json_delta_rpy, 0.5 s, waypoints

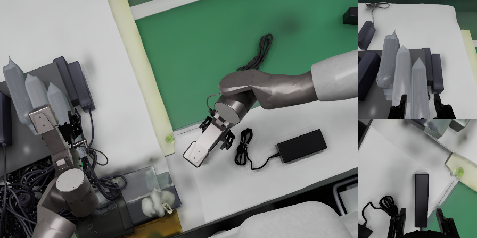R 316 -32 80, -10 14 -98, 86 51 -1, 55. L 465 325 196, 79 4 -61, 6 -100 0, 47. Camera 141 131 1255, 21 -7 -97, -33 -94 0

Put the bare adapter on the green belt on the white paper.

{"right": {"position": {"x": 3.4, "y": 0.4, "z": 34.5}, "rotation": {"roll": 0.3, "pitch": -0.7, "yaw": -0.1}}, "left": {"position": {"x": 0.0, "y": 0.2, "z": 0.2}, "grip": 0.69}}
